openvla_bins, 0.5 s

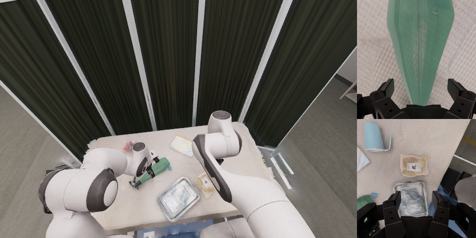R 174 220 816, 2 72 69, 47 60 -65, 53. L -207 375 1081, 4 68 73, 62 56 -55, 85. Camera 1107, -4 -68 -73

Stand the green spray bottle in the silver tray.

128 128 128 128 128 128 159 128 137 138 128 128 128 255
